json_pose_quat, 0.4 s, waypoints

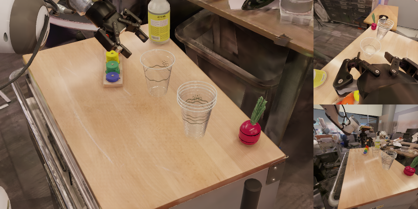R 698 37 123, 0 -82 -57, -100 0 1, 87. Camera -230 -506 819, 68 36 -64, 47 -89 0
{"arm": {"position": [0.698, 0.037, 0.123], "rotation": [0.330, 0.629, -0.624, 0.324], "gripper": 0.087}}

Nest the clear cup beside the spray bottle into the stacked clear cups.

{"arm": {"position": [0.698, 0.016, 0.088], "rotation": [0.325, 0.631, -0.625, 0.326]}}
